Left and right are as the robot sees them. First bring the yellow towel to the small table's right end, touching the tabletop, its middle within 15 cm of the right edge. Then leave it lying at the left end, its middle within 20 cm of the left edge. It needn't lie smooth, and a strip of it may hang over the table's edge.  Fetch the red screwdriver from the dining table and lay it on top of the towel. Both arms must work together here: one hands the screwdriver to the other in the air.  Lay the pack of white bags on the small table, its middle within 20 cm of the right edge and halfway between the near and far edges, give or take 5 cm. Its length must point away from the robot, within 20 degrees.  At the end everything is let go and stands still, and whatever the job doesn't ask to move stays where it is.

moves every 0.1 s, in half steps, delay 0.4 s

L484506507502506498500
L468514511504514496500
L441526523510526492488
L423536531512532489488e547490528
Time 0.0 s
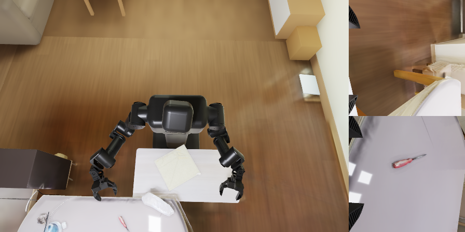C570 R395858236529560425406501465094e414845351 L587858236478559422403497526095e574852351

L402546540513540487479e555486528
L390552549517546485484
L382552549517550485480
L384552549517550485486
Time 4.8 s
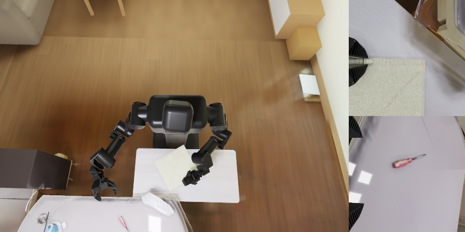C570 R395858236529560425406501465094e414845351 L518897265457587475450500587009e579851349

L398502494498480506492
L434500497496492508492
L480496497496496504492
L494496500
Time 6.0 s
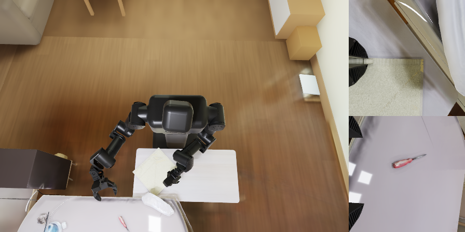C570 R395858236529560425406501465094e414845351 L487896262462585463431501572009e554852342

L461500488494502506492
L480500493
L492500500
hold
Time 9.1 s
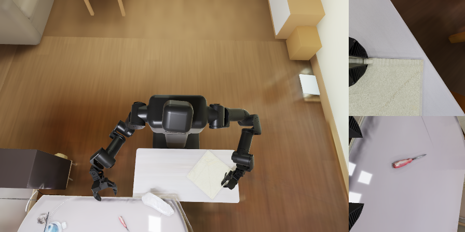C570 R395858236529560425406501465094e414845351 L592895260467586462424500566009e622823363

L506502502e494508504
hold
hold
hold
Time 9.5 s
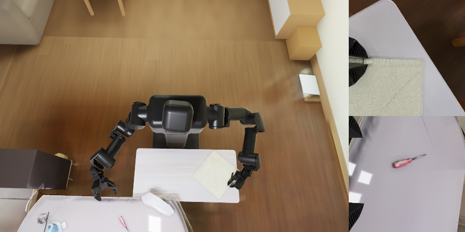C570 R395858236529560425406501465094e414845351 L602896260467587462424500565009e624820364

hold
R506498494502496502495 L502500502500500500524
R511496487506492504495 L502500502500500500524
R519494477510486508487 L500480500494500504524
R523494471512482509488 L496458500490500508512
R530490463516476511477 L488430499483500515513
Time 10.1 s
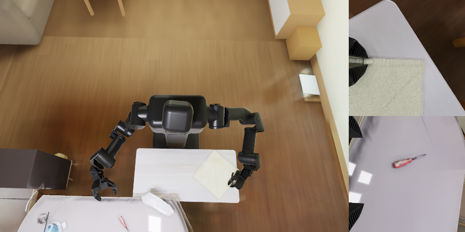C570 R395858236529560425407501464094e414844351 L603896260467587462424500565010e623821365

R536490458519472513482 L480414497477500519510
R538490454519470515473 L448412492483490529508
R538494456521470515481 L417416490490480536500
R534498456521472515475 L395416482490478538500e434570509
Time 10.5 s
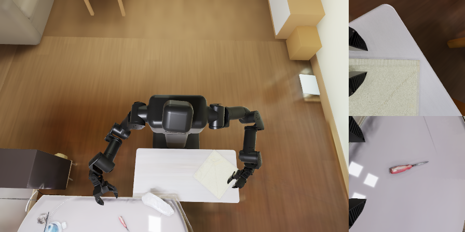C570 R399857231534567434411500454082e407839344 L602891260464583458424500565035e622821368

R530502459519474513482 L389418479490478536500
R534518455515486511488 L383418477490480536500
R536530450508496510495 L385418479490480536500
R540540456506498506500 L385418479490480538500
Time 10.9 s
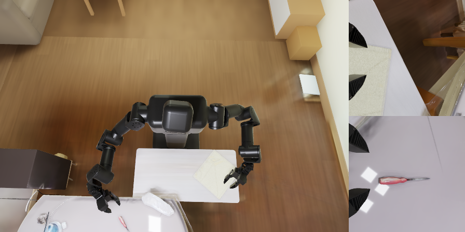C570 R407856223539579452423499437055e399829330 L590875260452570447419488557043e615827374

R531542465506500504500 L385418481490480538500
R521534473 L387418481490480536500
R517524481502500502500 L387420483492480536500
R508512490 L399428484491482534500
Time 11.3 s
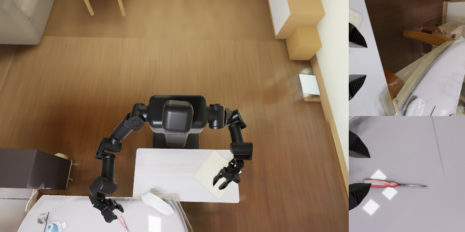C570 R414860214537585462429500430041e401822318 L567861256445553436416469545043e596842372

R504504496 L413436488491484528500e475496531
L446470496499488518500
L456482500501496514500
L480486499498498508500e505498512
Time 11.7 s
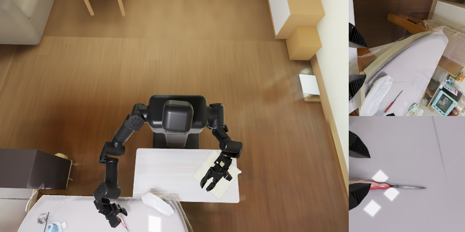C570 R418866209535587464429500430041e406822313 L544846252444535425421449535043e569852368

L494496500e510498510
hold
hold
hold
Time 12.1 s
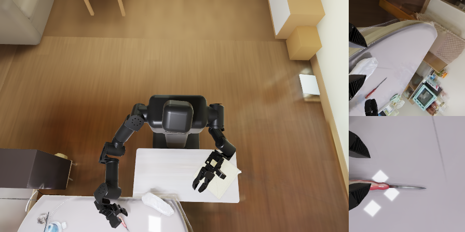C570 R418866209535587465429500430041e406822312 L533839251446526420426440531043e565852372

hold
R496502498500502500500
R492506496500504500500
R490506494500506500500
R490506494500506500500
R490504494500506500500
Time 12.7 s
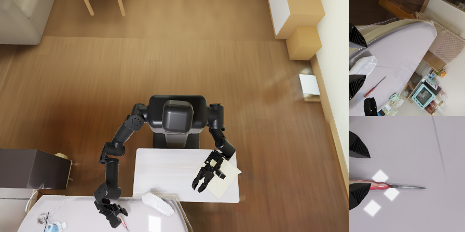C570 R418866209535587464428500430041e406822312 L533839251446525420426440531043e566852373

R490506494500506500500
R492502496
R492504496502504500500
R490504494500506500500
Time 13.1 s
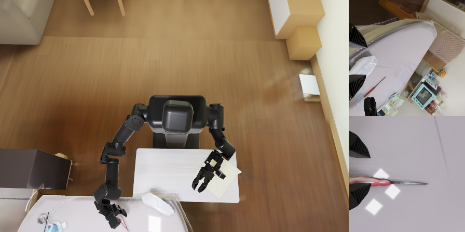C570 R417868208533587463426500433041e407822312 L533839251446525420426440531043e566852373

R492506494500506500500
R492506496500506498500
R490506496500506498500
R490506494500506500500
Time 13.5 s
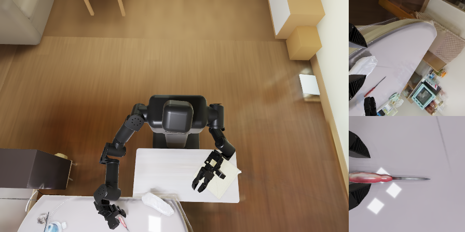C570 R415868207532587462424500435041e407822311 L533839251446525420426440531043e566852373

R494504496
R496506500
R498510500
R500514502
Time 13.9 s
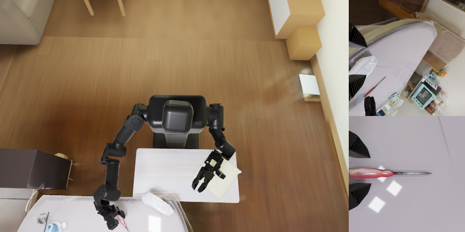C570 R413870206531587461422500438041e408822311 L533839251446525420426440531043e566852373

R500512502
R500512502
R500512502
R502514502
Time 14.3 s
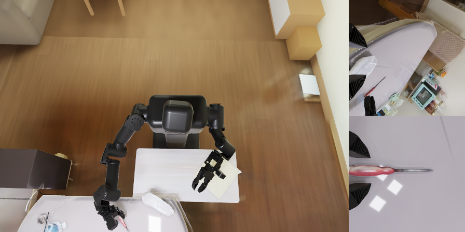C570 R413871205530587461421499439041e409822310 L533839251446525420426440531043e566852373

R500510502
R500510502
R500510502
R502512502
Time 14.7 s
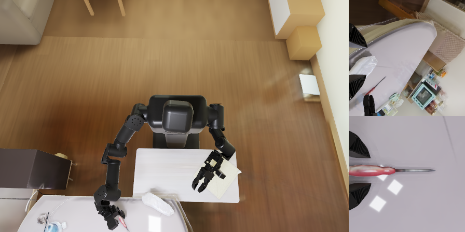C570 R413873205530587461421499439041e409823310 L533839251446525420426440531043e566852373

R502512502
R500512502
R500514504
R500500500
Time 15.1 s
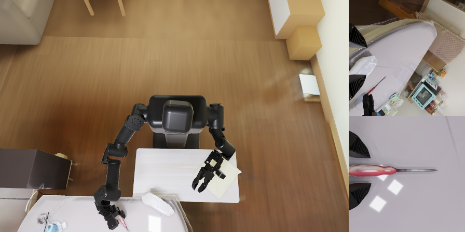C570 R413875205530587461421499439041e410823311 L533839251446525420426440531043e566852373

R500500500500500500500
hold
hold
R500500502500500500460
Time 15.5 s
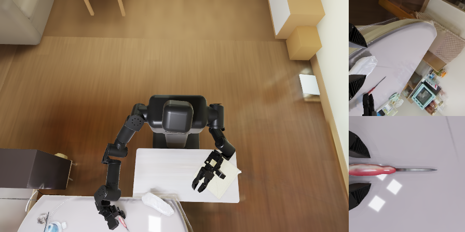C570 R413875205530587460421499439041e410824310 L533839251446525420426440531043e566852373

R500496502500500500460
R498498502500500500468
R498502502500500500482
R498502502500500500482
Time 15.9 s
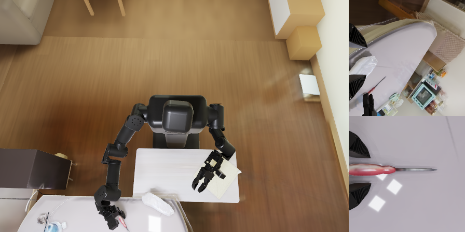C570 R413875204530587460421499438037e410823310 L533839251446525420426440531043e566852373

R498502502502500500482
hold
hold
hold
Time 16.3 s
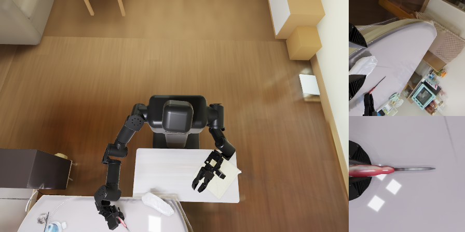C570 R413875204530586460421499438019e410823310 L533839251446525420426440531043e566852373

hold
R502480504494502496490
R506458504490502490490
R520428501479500483490
R530412503473500479490
R561430517481504475490
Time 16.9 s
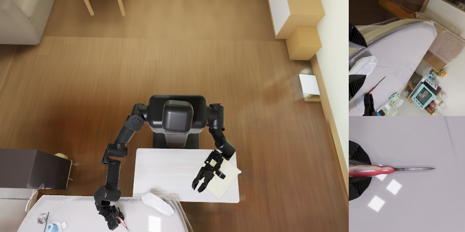C570 R413874205531586459421499439019e409824312 L533839251446525420426440531043e566852373

R591450528489506472490
R622470537495506470490
R630478540495508470490
R636482542495508470490
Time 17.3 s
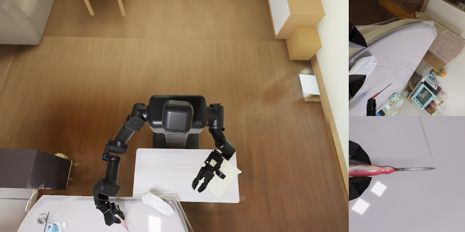C570 R418862206539577449420501440019e409828317 L533839251446525420426440531043e566852373

R632484544497508472490
R630482544497508472490
R632482542495506470490
R630482544495508470490
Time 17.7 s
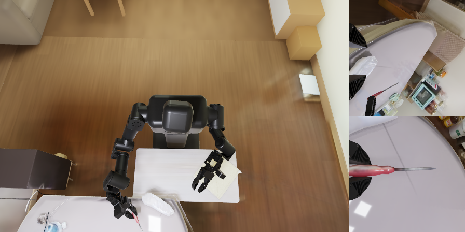C570 R445857215552564444419518445019e422840324 L533839251446525420426440531043e566852373

R628484545497508472490
R632482546497508470490
R628484549497508472490
R636484552499510468490e497514580
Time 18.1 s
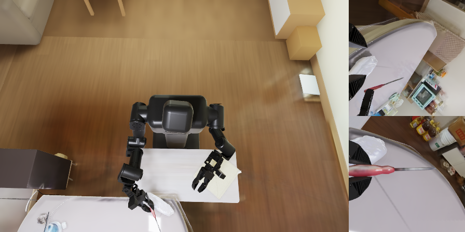C570 R471855224560552440420533450019e439848333 L533839251446525420426440531043e566852373

R645486556501510466490e502512582
R626492551501508470490e507508572
R604500544501506478490
R567496525499504486490
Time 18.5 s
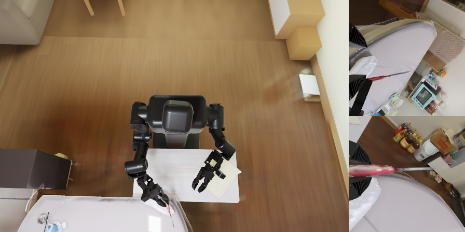C570 R493853231565541436425545452019e445851343 L533839251446525420426440531043e566852373

R551494520499500488490e495500516
R520494505500502494490e488500505
R508500504
R500496498
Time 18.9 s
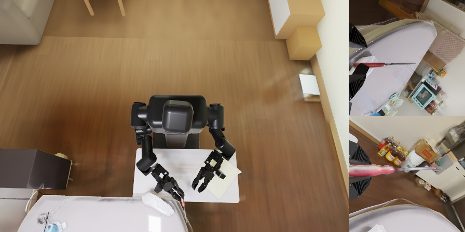C570 R515851240568529432431558456019e447852355 L533839251446525420426440531043e566852373

R500494498
R498494498
R498494498
R498494498
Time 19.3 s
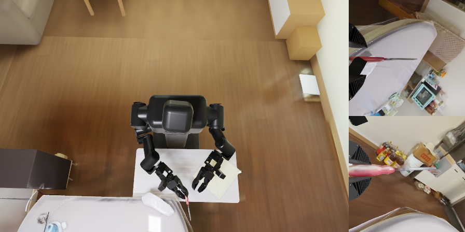C570 R520851241568527432433560456019e446852357 L533839251446525420426440531043e566852373

R500496498
R500496498
hold
hold
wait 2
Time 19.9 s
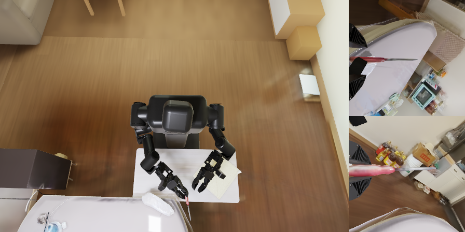C570 R520851241568526432433560456019e446852357 L533839251446525420426440531043e566852372

L487508485
L477514469500498500500
L462520452498498502500
L453522442e521504467
L450522444e530504459
L456522450
L464514455
L470510459
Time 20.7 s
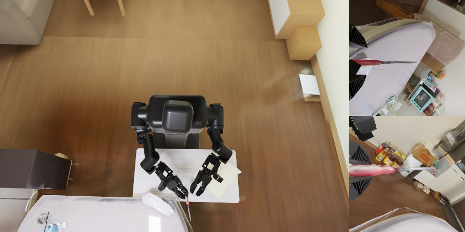C570 R520851241568526432433560456019e446852357 L529842243448525418426440529043e565852369

L483506475e521498477
L492502490e528498491
L498504498500500500460
L496500500500500500460
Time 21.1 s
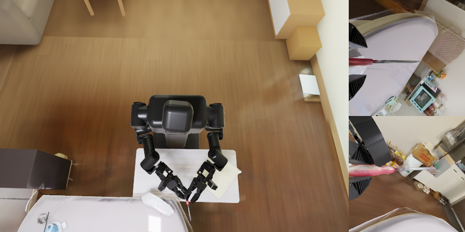C570 R520851241568526432433560456019e446852357 L521845234447525419426440530043e568853361

L498500500500500500465
L500502500500500500484
L500502500500500500486
L500502500502500500487
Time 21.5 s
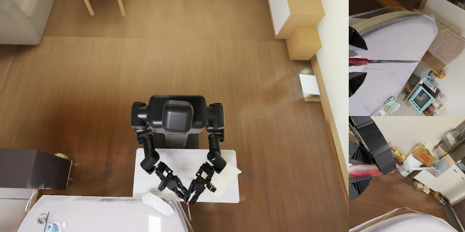C570 R520851241568526432433560456019e446852357 L520846232447524419426440530026e570853359

L502502500502500500486
hold
hold
hold
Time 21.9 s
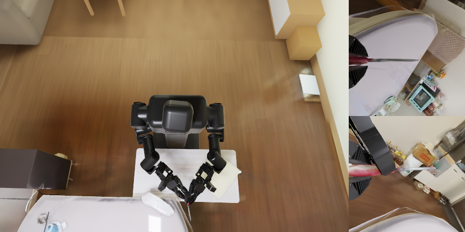C570 R520851241568526432433560456019e446852357 L520845232447524419426440530014e570853359

hold
R498500500500500500526
R498500500500500500526
R500500500500500500523
R502500500500500500511 L496500502
L494502502
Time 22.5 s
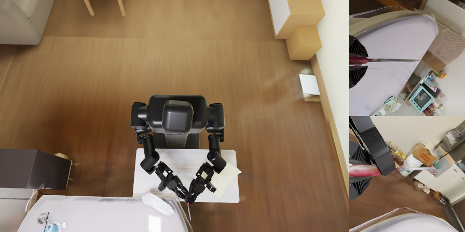C570 R520851241568526432433560456020e446852357 L520846232447524419426439530014e570853359

L494502502
L494502502
L494502502
R489494515500498500506 L494502502
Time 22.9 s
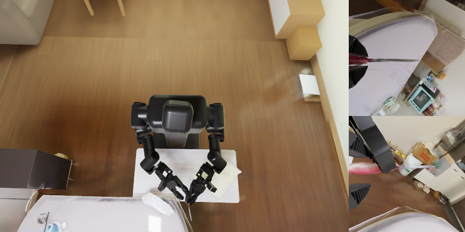C570 R520851241568527432433560457042e446852357 L521845231447524418426439529014e570853358

R473488527500500500506 L494502502
R452482544498500500513e440494539 Le534494501
R438484557500500500510e420488547 Le546492498
R440496549502502504512 L512502509500502496490
R453498536502502504507 L523506521504506494490
R475504519500502504505e451488514 L552522540507512486490e589476512
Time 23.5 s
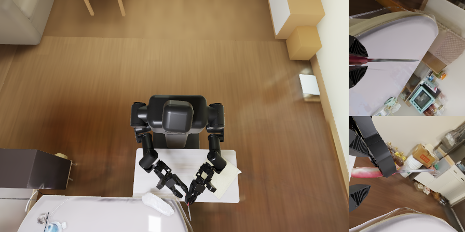C570 R517848245569525432434561456047e444852360 L520846232447525419426439529014e571853358

R486510507e450488498 L570532553511516480490e607466517
R496514504 L589544566515518473490
R496512500 L593544576517522471490
R496510498 L601548578519524469490
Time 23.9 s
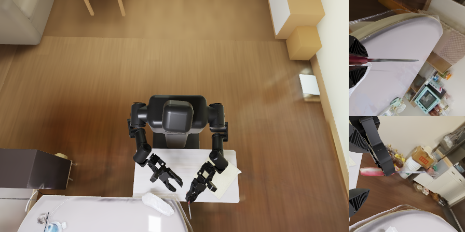C570 R508844253569524432434561456058e433850367 L522848235445529422425441531014e580851359

R496510498e474494489 L601548578519524469490
R496508500e467492487 L601548578517524469490
R498506502 L600548580517524469490
L598550580519524467490e573412525
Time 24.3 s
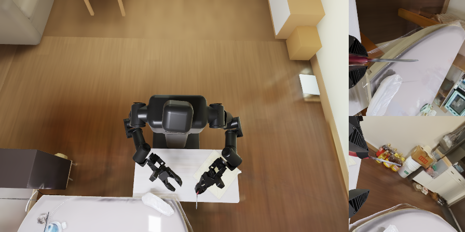C570 R508845254569525432434561455059e427849367 L539858250440548436421452537014e600842364

L594550580519524469490
L583552573517524471490
Re478494491 L573556567517524471490
Re480494489 L552564550509516484490
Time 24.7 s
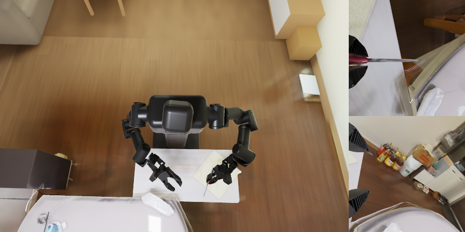C570 R507846254568526432433560456060e424848366 L560869267443568454419464546014e617827369

L536570535502506496490
L517564527
L505552518
L496536502
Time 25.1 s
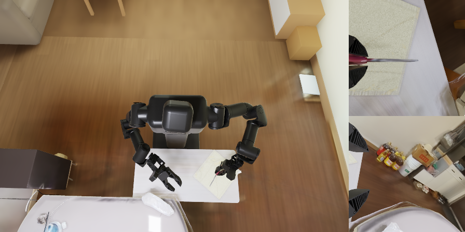C570 R507846254568526432433560456060e423848365 L578881281453583471420474555014e626812373

L492528498
L490510492e500506492
L492498490e500504494
L492494490
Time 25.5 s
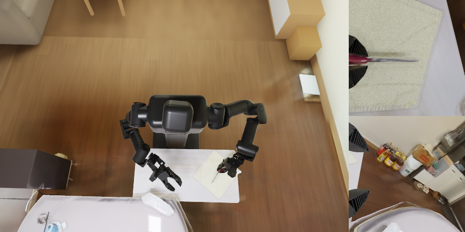C570 R507846254568526432433560456060e422848365 L583893286454584472420475555014e626810377

L492494490
L492494490
L492494490
L494498494
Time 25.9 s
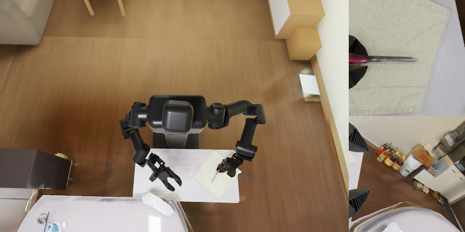C570 R507846254568526432433560456060e421847365 L583896287454584473420474554014e626811377

L496498498
hold
hold
R496500494500496506500 L498500500500502500529
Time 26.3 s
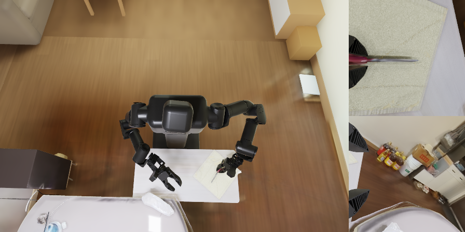C570 R507846254568526432433560456060e421847365 L582895286453584472421474555014e626811377

R490502490500490510500 L498500500500502500529
R477500481497484520507 L500482500500500502525
R471502477495480528507 L500462500500500502511
R463498468492474536512 L504430506496498502500
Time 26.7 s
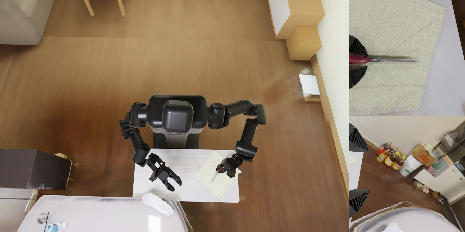C570 R507846254569526432433560456060e420847364 L582895286453584472421474556015e626811377

R458500466492470540509 L509408512492498504500
R454498460492470542512 L515402517486496509500
R458500464494468540509 L519406521480494511500
R460500466494468540513 L519430519484494509500e459500572
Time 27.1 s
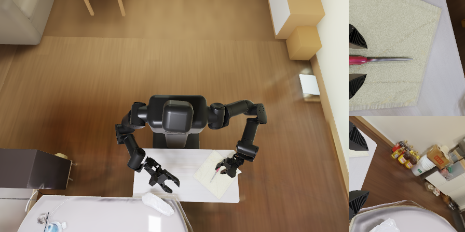C570 R503848252572537441431548446065e413844352 L582890286452583472421473556041e626810379

R458504466494468542509 L515450513490496506500e468504547
R463506470494468542513 L506474506494498502500
R465508469494468544509 L504492502
R461516470496474536509
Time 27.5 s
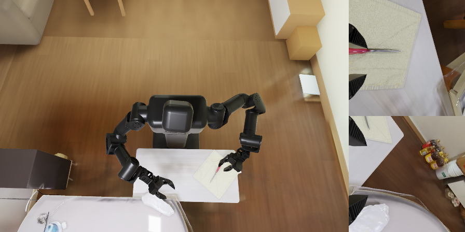C570 R495849246570556456435526429077e403832330 L584871289447576463422473556042e622807391

R454520464497482528506
R446542460503492520500
R446552458505498512500e491470488
R455552470504500508500
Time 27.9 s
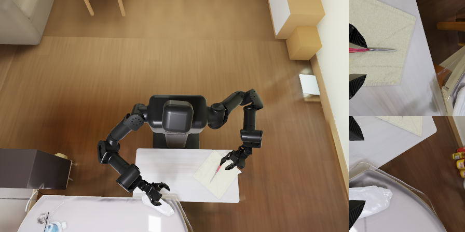C570 R487851239560574468448505415090e398816315 L585866291446574459421474556042e618808396

R467540477504500508500
R486520491
R498504496
hold
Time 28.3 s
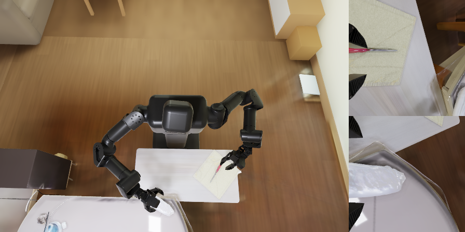C570 R477858232552581472453500412094e396807310 L585866291447574459421474556042e618808396

hold
hold
hold
hold
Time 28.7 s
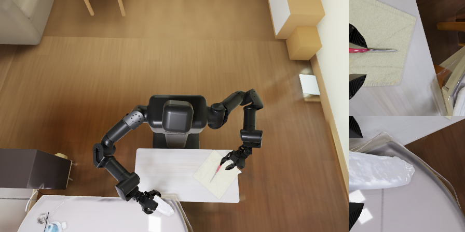C570 R474862229550583473453500412094e396806310 L585866291447574459421474556042e618808396

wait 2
R498506500
R498510500
R496514502
R496512502
R494512502
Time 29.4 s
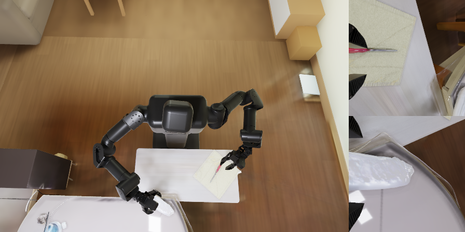C570 R474862229550582474453500412094e396806309 L585866291447574459421474556042e618808396

R494512500
R494516502
R494512502
R494512502
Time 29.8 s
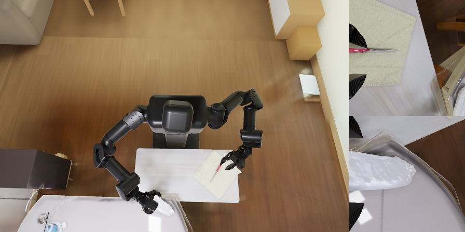C570 R474864229550582474453500412094e396807310 L585866291447574459421474556042e618808396

R496512500
R498516500
R498512500
R500512502
